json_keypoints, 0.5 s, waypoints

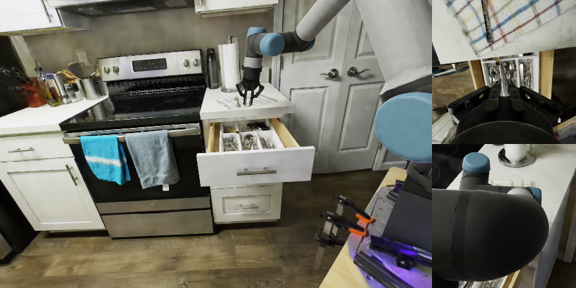R 682 -131 58, 10 10 -99, -76 -63 -14, 15. Camera 55 609 333, 69 -57 -45, -67 -74 -8
{"arm": {"points": [670.6, -142.4, 177.1, 695.8, -119.8, 60.7, 669.0, -141.9, 55.9]}}

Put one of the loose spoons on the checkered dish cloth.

{"arm": {"points": [590.9, -99.2, 99.3, 624.5, -75.0, -14.7, 596.7, -95.2, -21.8]}}
